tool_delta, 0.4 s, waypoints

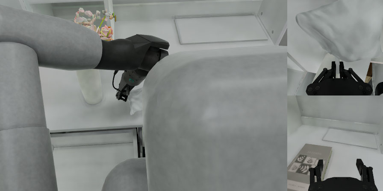R 381 533 576, -32 23 92, 94 -3 33, 72. L -80 673 554, -36 88 30, -14 27 -95, 7. Camera 752, 0 78 63, 100 0 0

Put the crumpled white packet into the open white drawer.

L482533491498501497493
